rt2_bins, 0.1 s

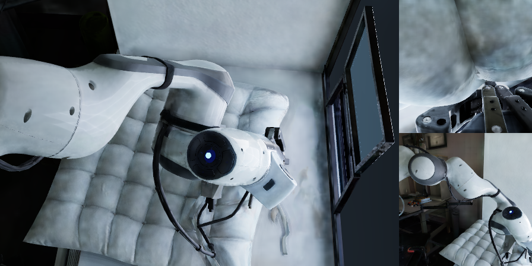R 823 9 29, 56 13 -82, 46 78 43, 0. Camera 489 -296 920, 21 43 -88, 90 -43 0

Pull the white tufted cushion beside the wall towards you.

0 128 128 128 128 128 128 255
